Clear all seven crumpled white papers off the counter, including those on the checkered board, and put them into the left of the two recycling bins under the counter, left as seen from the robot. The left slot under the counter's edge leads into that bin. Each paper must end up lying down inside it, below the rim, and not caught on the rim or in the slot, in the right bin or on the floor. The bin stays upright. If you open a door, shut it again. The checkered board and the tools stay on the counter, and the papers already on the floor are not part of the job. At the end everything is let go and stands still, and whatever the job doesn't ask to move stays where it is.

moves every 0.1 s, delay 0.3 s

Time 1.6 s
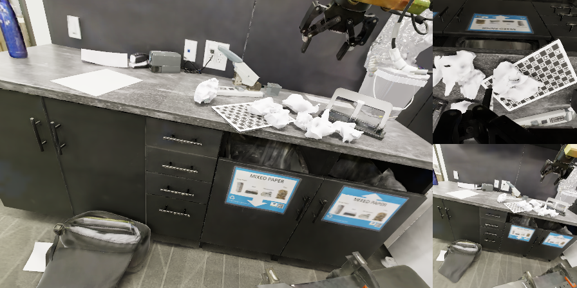C532 R568514395502593536400500505088e589439255

R498487528
R499487525501502499500
R500488522
R501490519501502498500
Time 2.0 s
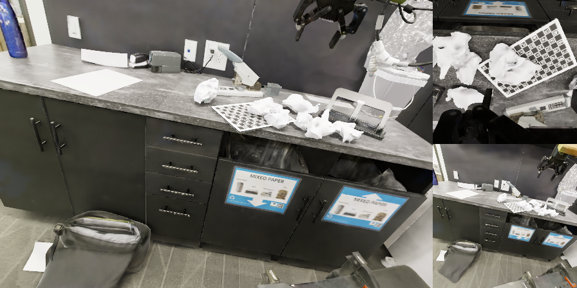C532 R566510405502592539400500506088e588439263

R501491515
R501492513
R501492512
R502492512500502498500
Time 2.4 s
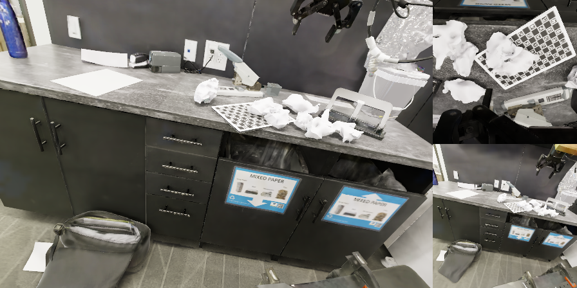C532 R565507411502592540400499506088e587439267

R503493511
R503494508
R504496505
R504497503
